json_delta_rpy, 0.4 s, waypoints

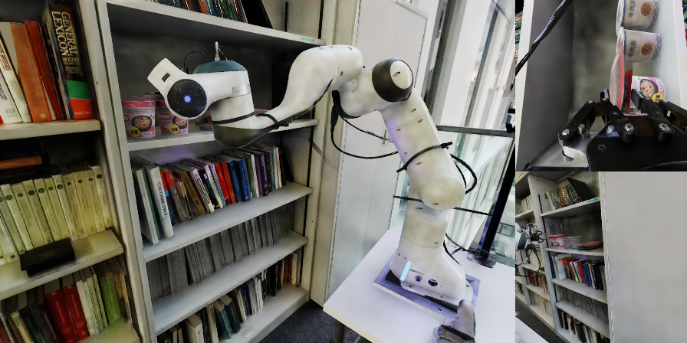R 610 429 583, 86 -52 1, 0 -3 -100, 45. Camera -110 861 601, 66 -69 -31, -72 -69 1

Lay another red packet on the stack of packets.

{"arm": {"position": {"x": 7.8, "y": 3.1, "z": -3.4}, "rotation": {"roll": 1.4, "pitch": 0.0, "yaw": 1.5}, "grip": 0.30}}
